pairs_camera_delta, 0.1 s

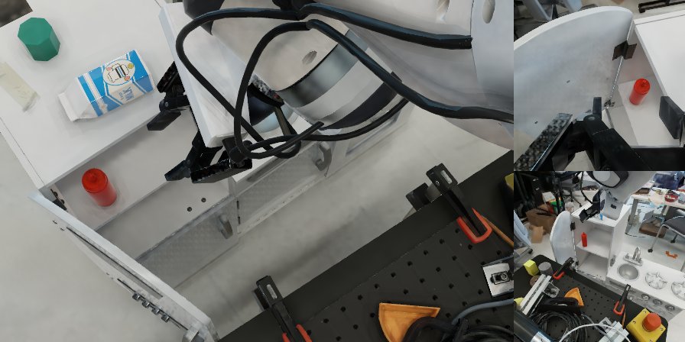R -99 -24 764, -66 45 60, -36 -89 27, 58. Camera 760, 0 -34 -94

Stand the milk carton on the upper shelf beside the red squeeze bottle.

position x=-17 y=-23 z=-20 rotation rx=+4.8 ry=+10.7 rz=-10.3 grip=+1
